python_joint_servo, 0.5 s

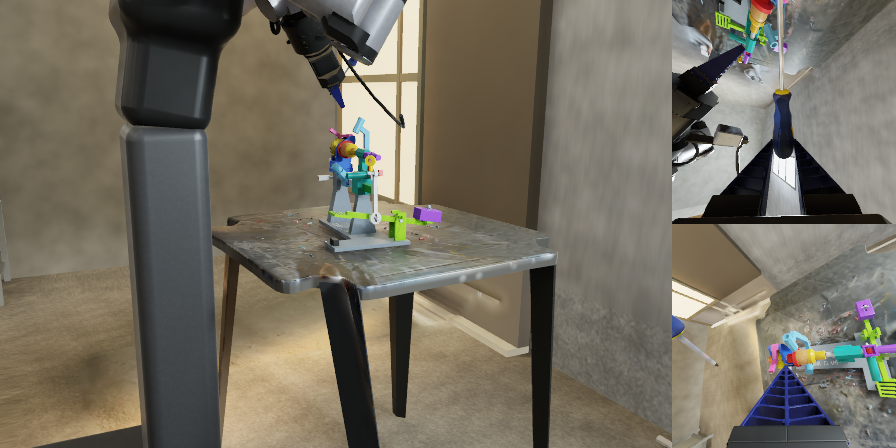R joints -68 -27 61 -130 -29 97 24, 342 76 290, 60 32 -73, -9 -88 -46, 0. L joints -41 72 -11 -118 102 62 -76, 411 105 432, 33 -68 -65, 88 47 -5, 29. Camera -218 -1180 325, 39 90 -22, 92 -40 0
right.servo_j([-1.180, -0.463, 1.068, -2.267, -0.507, 1.685, 0.413])
right.gripper.move(0.000)
left.servo_j([-0.714, 1.260, -0.188, -2.055, 1.773, 1.090, -1.322])
left.gripper.move(0.029)

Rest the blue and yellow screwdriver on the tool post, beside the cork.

right.servo_j([-1.233, -0.491, 1.107, -2.267, -0.536, 1.656, 0.465])
left.servo_j([-0.558, 1.052, -0.093, -1.923, 1.878, 0.917, -1.203])
left.gripper.move(0.000)
